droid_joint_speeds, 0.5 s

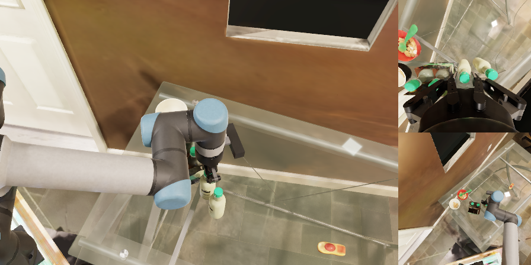R joints -216 -71 97 -116 -90 -10, 557 -240 159, 0 1 -100, -45 -90 0, 36. Camera 229 -559 1083, 37 40 -84, 73 -68 0

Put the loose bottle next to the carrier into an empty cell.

[0.00, -0.02, -0.02, 0.04, 0.00, 0.00, 1.00]
